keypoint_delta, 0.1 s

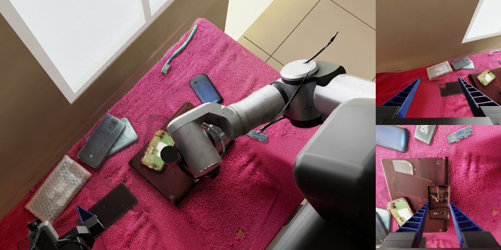R 25 1125 251, 11 98 15, 74 2 -67, 54. L -291 954 80, -46 57 68, 83 0 56, 103. Camera 1183, -1 95 30, 100 1 0

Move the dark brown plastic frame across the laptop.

R501508500506500494496499504
